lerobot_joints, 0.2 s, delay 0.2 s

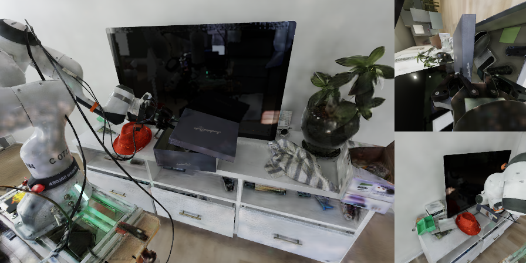R joints 80 64 -62 -135 -29 158 47, 514 -79 184, 29 -85 -43, -6 43 -90, 50. Camera -167 -636 695, 71 45 -54, 50 -86 -6
{"j1.pos": 79.7, "j2.pos": 63.9, "j3.pos": -62.2, "j4.pos": -135.5, "j5.pos": -29.3, "j6.pos": 158.4, "j7.pos": 47.2, "grip.pos": 57}

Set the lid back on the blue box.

{"j1.pos": 85.3, "j2.pos": 59.5, "j3.pos": -60.9, "j4.pos": -135.8, "j5.pos": -26.5, "j6.pos": 151.1, "j7.pos": 47.5, "grip.pos": 12}
